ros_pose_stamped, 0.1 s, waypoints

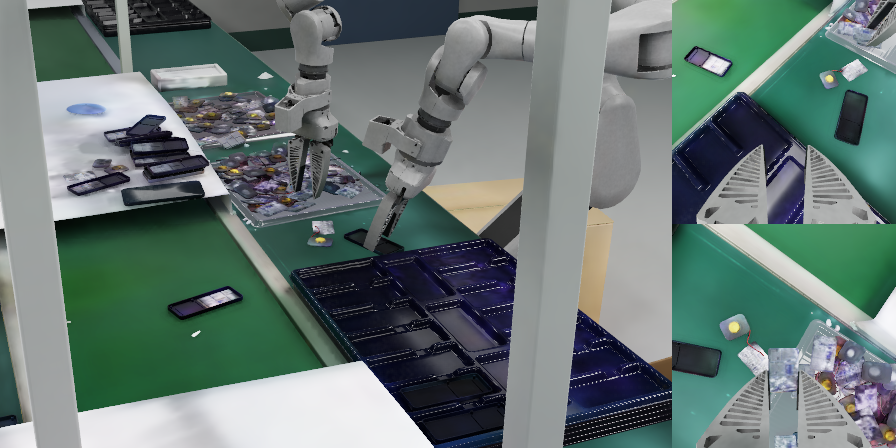R 493 -105 74, 4 -4 -100, 55 -83 6, 39. L 470 213 99, 25 -28 -93, -75 -66 0, 57. Camera 1126 1698 837, -33 -85 -40, -93 36 0
right_pose: {position: {x: 0.4929, y: -0.1046, z: 0.0743}, orientation: {x: 0.957, y: 0.287, z: 0.016, w: 0.026}}
right_gripper: {position: 0.0391}
left_pose: {position: {x: 0.4697, y: 0.2130, z: 0.0990}, orientation: {x: 0.895, y: -0.404, z: 0.174, w: 0.076}}
left_gripper: {position: 0.0574}

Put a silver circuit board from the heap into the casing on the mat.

right_pose: {position: {x: 0.4867, y: -0.0944, z: 0.0758}, orientation: {x: 0.945, y: 0.327, z: 0.014, w: 0.019}}
right_gripper: {position: 0.0286}
left_pose: {position: {x: 0.4758, y: 0.2358, z: 0.0985}, orientation: {x: 0.909, y: -0.372, z: 0.173, w: 0.072}}
left_gripper: {position: 0.0573}
